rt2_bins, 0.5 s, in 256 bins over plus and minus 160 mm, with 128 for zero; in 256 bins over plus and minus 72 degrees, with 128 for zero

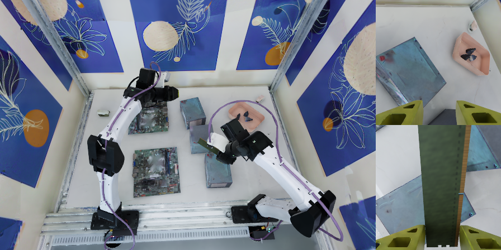R 216 -159 205, 27 26 -93, 86 -50 11, 26. L 497 30 263, 43 -70 -57, -40 -72 57, 23. Camera -131 5 1002, 53 -3 -85, -4 -100 1

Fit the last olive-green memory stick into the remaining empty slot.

0 205 175 151 157 143 100 253 128 128 128 128 128 128 195
